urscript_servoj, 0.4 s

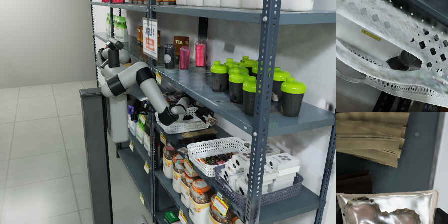R joints -27 36 -44 -116 -46 42 -61, 536 -64 113, 50 18 -85, 85 9 52, 55. L joints -40 89 -119 -141 -118 49 -40, 237 172 116, 78 -3 -63, -30 86 -41, 89. Camera -354 -1634 815, 35 87 -34, 93 -37 0
servoj([-0.4682, 0.6203, -0.7704, -2.0312, -0.8098, 0.7370, -1.0574]) # right
rq_move(100) # right
servoj([-0.7023, 1.5562, -2.0690, -2.4604, -2.0629, 0.8561, -0.7044]) # left
rq_move(2) # left

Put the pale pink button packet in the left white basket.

servoj([-0.5036, 0.4674, -0.8816, -1.9913, -0.9114, 0.8549, -1.0450]) # right
rq_move(158) # right
